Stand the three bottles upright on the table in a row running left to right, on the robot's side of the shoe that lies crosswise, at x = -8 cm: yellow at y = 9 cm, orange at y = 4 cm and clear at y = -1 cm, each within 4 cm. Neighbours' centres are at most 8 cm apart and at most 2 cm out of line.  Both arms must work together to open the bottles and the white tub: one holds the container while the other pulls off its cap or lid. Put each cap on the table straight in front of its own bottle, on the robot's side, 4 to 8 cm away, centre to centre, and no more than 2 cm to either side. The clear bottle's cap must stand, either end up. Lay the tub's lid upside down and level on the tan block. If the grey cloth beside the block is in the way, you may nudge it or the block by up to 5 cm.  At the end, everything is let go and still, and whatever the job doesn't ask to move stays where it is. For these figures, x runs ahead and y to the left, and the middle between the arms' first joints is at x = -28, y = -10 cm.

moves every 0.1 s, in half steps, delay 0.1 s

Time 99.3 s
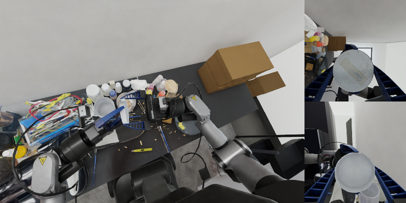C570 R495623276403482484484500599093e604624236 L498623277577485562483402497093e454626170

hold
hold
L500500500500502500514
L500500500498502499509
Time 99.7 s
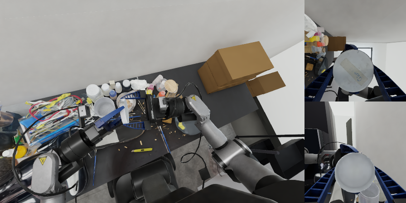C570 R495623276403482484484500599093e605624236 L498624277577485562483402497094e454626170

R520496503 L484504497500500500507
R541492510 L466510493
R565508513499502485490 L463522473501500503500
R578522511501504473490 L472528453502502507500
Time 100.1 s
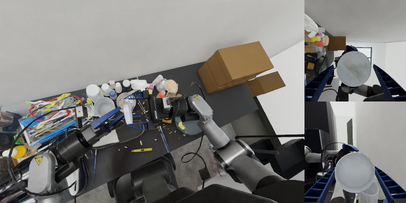C570 R501623276402486484483501599093e611621235 L494625274578484561483401496101e453625169

R582544502504508457490 L496536437514512522460
R579560491503510446490 L516536432528520537460
R577564484503508442490 L525536432534524545468
R574566487503508440490 L526536429536526550488
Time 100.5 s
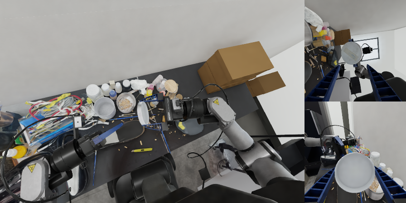C570 R517635276403522490491505599093e629611235 L497632261587494548505402479059e450623165

R571564496505506441490e563428521 L526534429536526550500e461470477
R569562502503506442490e540434532 L528534429537526548500e458466473
R565560509504508442490 L527540427536528550500
R564558511504506442490 L525540426536528550500
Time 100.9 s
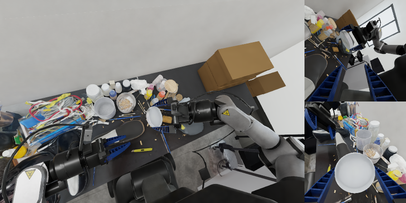C570 R532649276421562497500505600093e639599240 L503640246593517532532420449056e444617160

R562558510504504442490 L506548430536528550500
R563558513504506442490 L491558434536528550500e467458466
R553554511502506450490 L468560451536526550500e461454478
R543552510502504456490 L454558466534526549500
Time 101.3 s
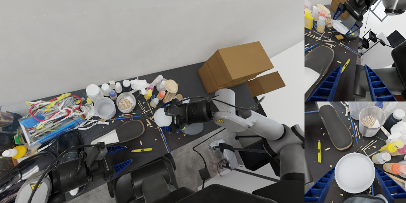C570 R544661278449586501506503600093e638593248 L502649235589540523543449426056e440612154

R525552506503502473490 L446554478534526549500
R509550503502500488490 L443552481536526550500
R506552500 L442552483532524542500
R503548499 L445552482528520537500
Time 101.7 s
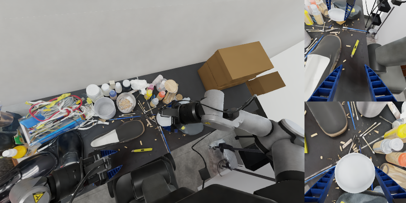C570 R549672279465594503508500600093e632596252 L492661230574563521538486409056e436606151

R515542501e504500493 L445550482514510522500
R529536501e513492492 L448548478502502507500
R532524504 L453542484
R525514502 L466532489
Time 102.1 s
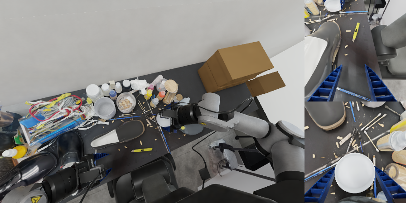C570 R553680279465594503507500600093e633597250 L481672226567571523532500405056e436604147

R514506503498502499514 L480518496
R509504503499502497510 L490508499
R508502503501502498507 L494502500
R503500503 L496500501
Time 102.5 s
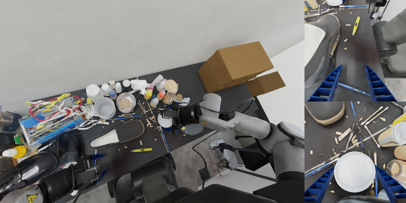C570 R554681279466594503508500600101e634597250 L478674225567571523533500405056e436604147

hold
R503498503
hold
hold
hold
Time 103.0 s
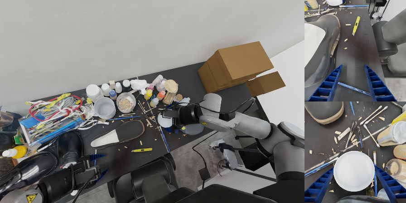C570 R555681280466594503508500600101e634596250 L478674225567571523533500405056e436604147

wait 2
R500484500
R500468500
R497424503
R496384505502502501500
R480380527509518509460
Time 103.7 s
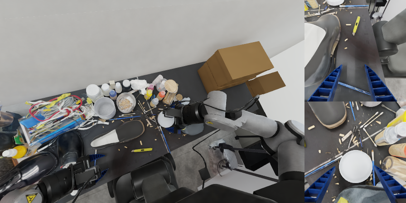C570 R555667279466594502510502599101e636592251 L478674225567571523533500406056e436604147

R467396542514534515460
R459440547515546520460
R453476554516554520474
R447498546515556524486
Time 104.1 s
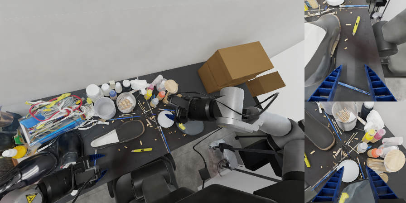C570 R548653290459588526544494590047e636591251 L478674225567571523533500406056e436604147

R444500542515554524500e460568487
R447506537513554523500e446572486
R446504543515554524500
R447514537511552523500
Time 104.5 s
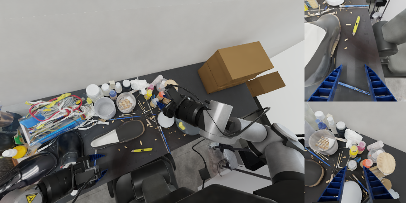C570 R539653300461577551575494566043e628604248 L478674225567571523533500406056e436604147

R451524534510550520500
R467520516506530513500
R480514502500510506500
R495504503e496496511
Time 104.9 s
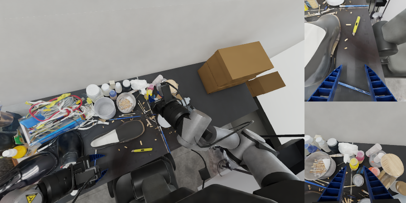C570 R532656307470569566591501541043e615616244 L478674225567571523533500406056e436604147

R496498501e499494510
hold
hold
hold
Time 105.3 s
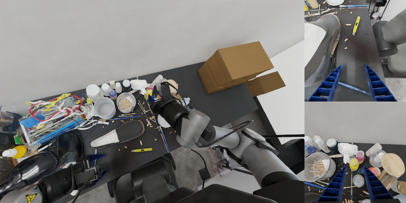C570 R531656307469568566591501541043e615616245 L478674225567571523533500406056e436604147

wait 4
R496508505
R495514509
R490528518
R485536527
R489534526
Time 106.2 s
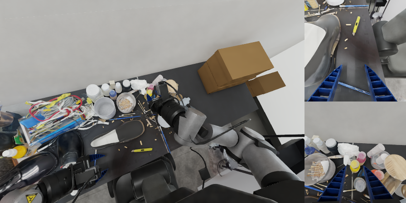C570 R529661310469568566591501542043e613615247 L478674225567571523533500406056e436604147

R491528520e491490522
R492516512501500498466e492492516
R499506508501500498466
R499502502500500500480
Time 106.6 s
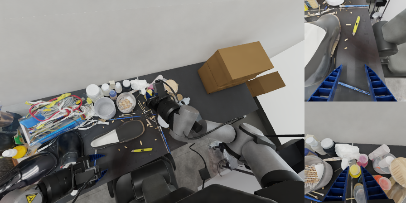C570 R528664313470568566591500541026e612614249 L478674225567571523533500406056e436604147

R500502500500500500486
R504494493500500500486
R511488487500502500486
R511482487
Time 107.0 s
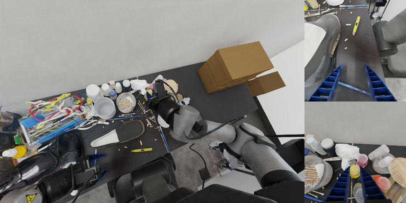C570 R529663312470568567591500541024e612614249 L478674225567571523533500406056e436604147

R509478491
R504450495e496516480
R502424501e487516487
R496404501500502506490
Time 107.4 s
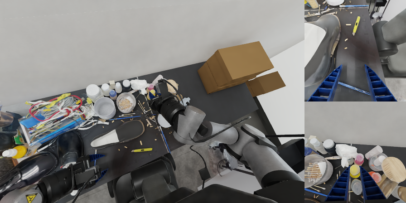C570 R530656310471569566591499541024e613613250 L478674225567571523533500406056e436604147

R497396503
R496416505
R499438510504498499490
R500470506
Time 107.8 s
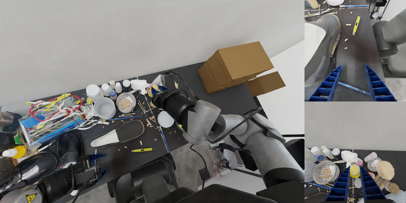C570 R530639310469569566591502541023e614604260 L478674225567571523533500406056e436604147

R498486506
hold
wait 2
R497500491500492500490
R496500480500484500490
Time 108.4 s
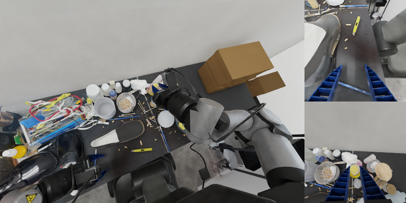C570 R529637310468568565590501543023e617600261 L478674225567571523533500406056e436604147

R491502440500464500490e546512463
R484500404500446500490e565508450
R480504377497440501490
R482504372500438500490
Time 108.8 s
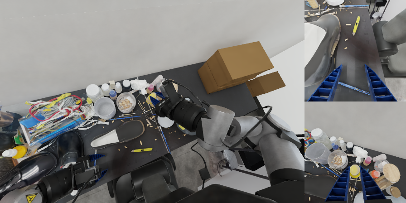C570 R526637295450568553573501568023e624599257 L478674225567571523533500406056e436604147

R480522365500436500490
R480540363500436500490
R483550361498438499490
R482548363496438499490e509498491
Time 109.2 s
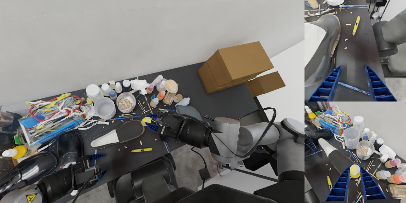C570 R520642264429567521528500596023e634594253 L478674225567571523533500406056e436604147

R467530365499436497490e480510515
R453512368498438499490
R421498396499438502490
R399498428501440503490
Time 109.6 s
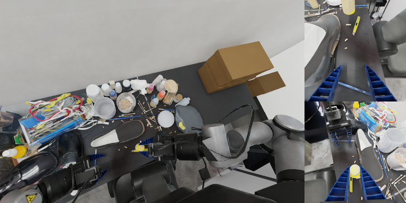C570 R511647237429568485481502598023e625596258 L478674225567571523533500406056e436604147

R384496455503458503490
R381498465501476503490
R385520459500488500490
R389544461
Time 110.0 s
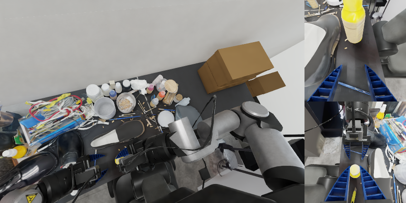C570 R487648229432568471461500592023e600601266 L478674225567571523533500406056e436604147

R417560464e420552463
R441566474e448546460
R471558486
R491546491
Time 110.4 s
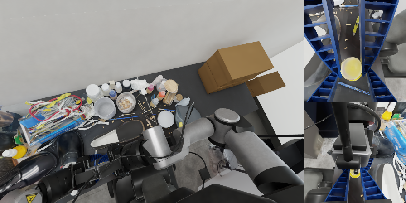C570 R475659225433568471461500592023e587609261 L478674225567571523533500406056e436604147

R499526497
R499514496
R497502497 L500500500500500500467
R499500496 L500500500500500500467
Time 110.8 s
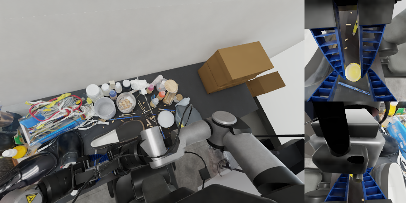C570 R475664224433568471461501592024e586611259 L478674225567571523533500406050e436604147

R499500497 L500500500500500500481
R499500496 L500500500502500501488
R499500496 L500500500502500501488
R499500496 L500500500500500500488
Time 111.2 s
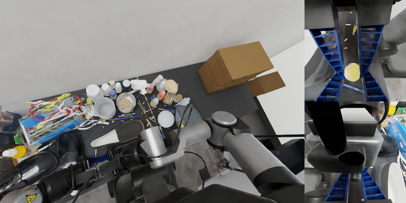C570 R475664224433568471461500592024e586611259 L478674225567571523533500405036e436604147

R499500496
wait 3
R499494497
R499490497
R499470497
R499452497
R497448497
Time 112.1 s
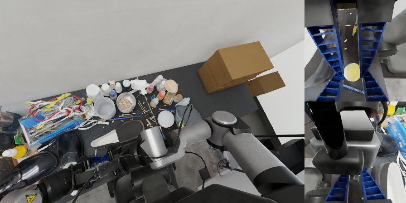C570 R475660224433569471461501592023e585610260 L478674225567571523532500405036e436604147

R499460497
R500482506
R499494510
R501500511
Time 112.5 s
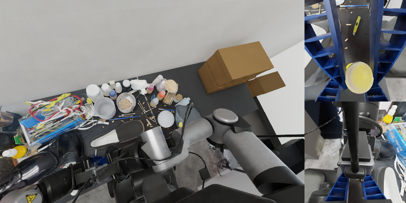C570 R474655222433568470460501592023e585609261 L478674225567571523533500406036e436604147

R501500511
R501500511
R501502511
R502502507
R501500504
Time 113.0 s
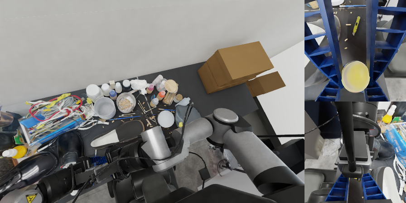C570 R475655223433568470460501592024e585608262 L478674225567571523533500405036e436604147

hold
hold
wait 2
R507500485
R512500470
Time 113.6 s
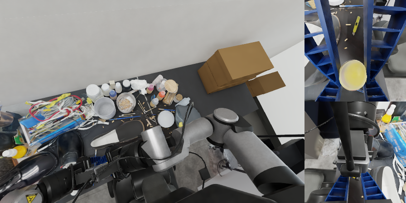C570 R475654224432568472461500592024e585609261 L478674225567571523533500405036e436604147

R524502434
R533502408
R526510422
R515522456
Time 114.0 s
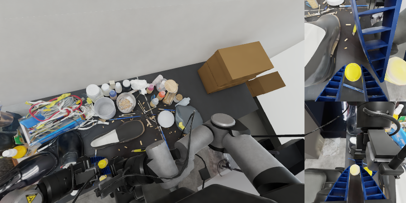C570 R480655210433568471461500592024e587613256 L478674225567571523533500405036e436604147

R505556485500502500490
R503586492500504500490
R504598493496506499490
R504594493496506499490
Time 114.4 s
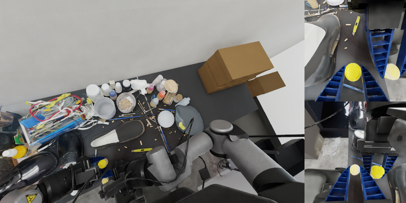C570 R480667210431567473463499593024e589617251 L478674225567571523533500405036e436604147

R503570492
R503548492
R499522496500502500514e502510482
R501510496501502498513e503508486
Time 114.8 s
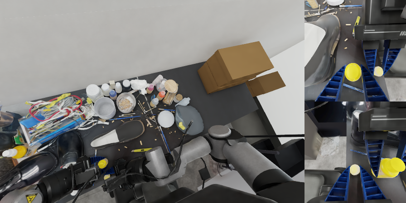C570 R480680209431568475465500594026e591620247 L478674225567571523533500405036e436604147

R500500494498500499510
R497498495
hold
hold
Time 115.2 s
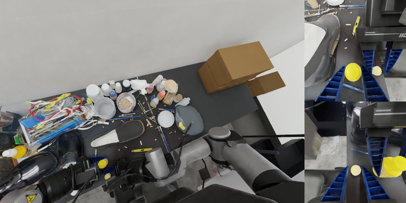C570 R481680209431568474466501594035e592621246 L478674225567571523533500405036e436604147

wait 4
R517490506
R534482513
R570468536 L500500500500500500518
R598454554500504500500 L500500500500500500518
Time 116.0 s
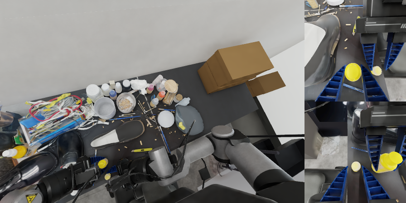C570 R485677210431567474465501594035e597618248 L478674225567571523533500405038e436604147

R594452586503510499500 L500500500500500500513
R580454602500514500500
R572446619502516501506
R574442626503516499506
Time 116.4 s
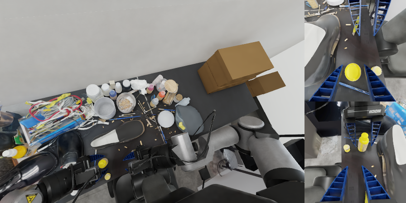C570 R503668227429567478472502596036e616606256 L478674225567571523533500405053e436604147

R571452627504516499500
R573468630504516499500e566402511
R575476628503516499500
R576480633503518497500
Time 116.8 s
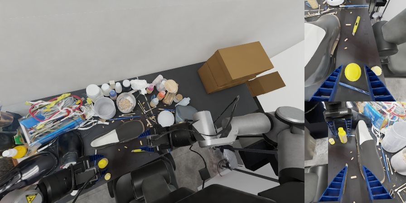C570 R519658254427567486483502599040e631584261 L478674225567571523533500405053e436604147

R576484631503518497500
R576484631503518497500
R578484632503518497500
R577480629503518499500
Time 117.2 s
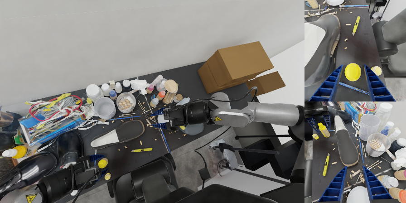C570 R534653280426568495494501600040e637571260 L478674225567571523533500405053e436604147

R578494625501520498500
R578502627501520498500
R568516607500516500500e498536493
R554526590500514500500e490544499
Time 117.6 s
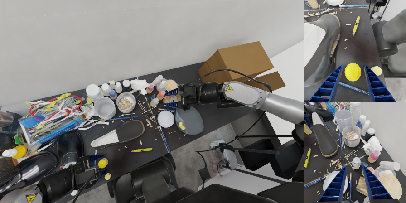C570 R548653304427568504506500600040e639572258 L478674225567571523533500405053e436604147

R532522549498510499500
R514510522
R503504503
hold
